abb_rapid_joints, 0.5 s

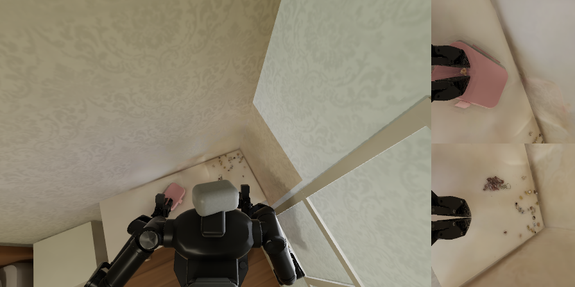R joints 33 -23 7 -147 -45 60 -39, 289 -179 81, 61 4 -79, 6 -100 0, 0. L joints 59 39 10 -141 44 30 23, 249 282 63, 66 -6 -74, -9 -100 0, 14. Camera -84 9 1430, 48 -2 -88, 0 -100 2
T_ROB_R: MoveAbsJ [33.4,-22.6,6.8,-146.6,-45.1,59.8,-39.5], vmax, fine, tool0;
T_ROB_R: g_MoveTo 0.0;
T_ROB_L: MoveAbsJ [59.2,38.5,9.6,-141.1,43.9,30.1,23.2], vmax, fine, tool0;
T_ROB_L: g_MoveTo 13.5;

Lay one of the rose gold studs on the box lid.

T_ROB_L: MoveAbsJ [58.9,38.4,8.8,-140.0,43.1,29.2,22.8], vmax, fine, tool0;
T_ROB_L: g_MoveTo 4.2;
